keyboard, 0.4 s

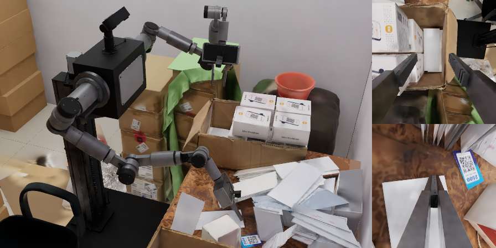R 217 1303 1248, 50 80 -34, -14 -31 -94, 0. L 146 978 1755, -6 96 -27, -97 1 25, 48. Camera 1331, 0 56 83, 100 0 0

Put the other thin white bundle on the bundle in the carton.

R> d7 j1
